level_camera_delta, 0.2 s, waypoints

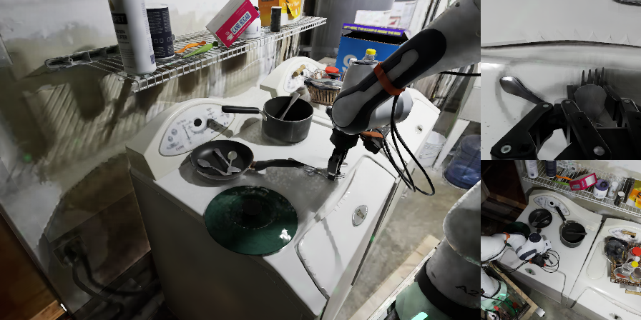R 301 536 680, 0 100 0, -55 0 -83, 37. Camera 548, 1 58 81, 100 -2 0

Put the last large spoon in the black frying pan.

R500486498499500500463
